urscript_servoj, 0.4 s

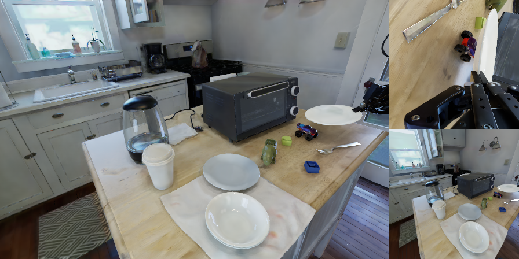R joints -40 29 -23 -114 67 102 -55, 426 -373 115, 61 55 -57, 41 39 82, 3. Camera 289 477 404, 71 -53 -46, -63 -78 -6
servoj([-0.6956, 0.5107, -0.4048, -1.9930, 1.1657, 1.7831, -0.9547])
rq_move(246)

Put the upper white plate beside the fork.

servoj([-0.8144, 0.7491, -0.4007, -1.6506, 1.1010, 1.6176, -0.9310])
rq_move(254)
